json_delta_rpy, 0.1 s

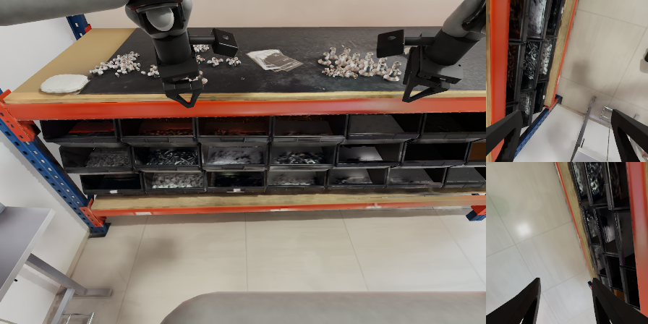R 529 -292 188, 35 0 -94, 90 -28 33, 45. L 526 175 190, 35 0 -94, -90 -27 -34, 78. Base. Camera 68 58 439, 70 0 -71, 0 -100 0

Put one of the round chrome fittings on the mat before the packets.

{"right": {"grip": 0.51}, "base": {"forward": 4.9, "left": 0.0, "turn_left": 0.0}}
